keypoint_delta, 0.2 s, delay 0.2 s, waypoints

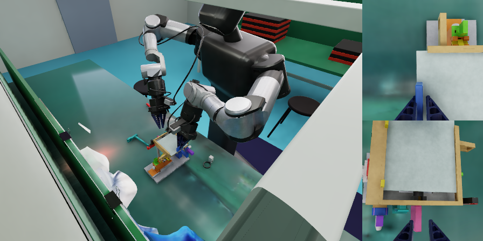R -101 674 731, 17 79 -59, -68 -34 -65, 18. L -8 692 610, -32 90 -30, -68 0 73, 12. Camera 871, 0 65 76, 100 0 0

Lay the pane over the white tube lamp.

R496499504496499497502502503 L495500502505500498499500504
